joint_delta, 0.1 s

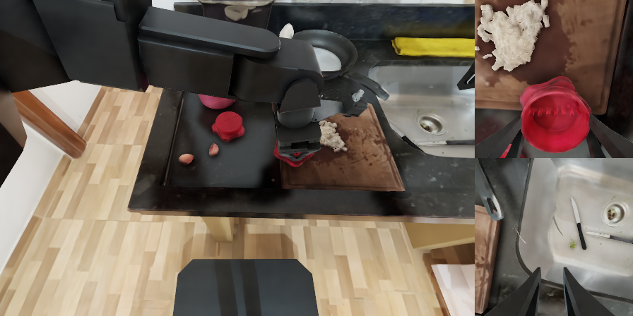R joints -67 73 71 -94 -84 -8 72, 556 -438 127, 28 6 -96, 21 -98 0, 24. L joints 81 -10 -100 102 79 5 -69, 454 -86 67, 2 -21 -98, -100 -2 -1, 61. Torso joints 44. Base. Camera 217 26 418, 50 1 -86, 0 -100 -1

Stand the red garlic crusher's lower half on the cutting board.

R500500500500500500500501 L490528500500500522499495 B500500500
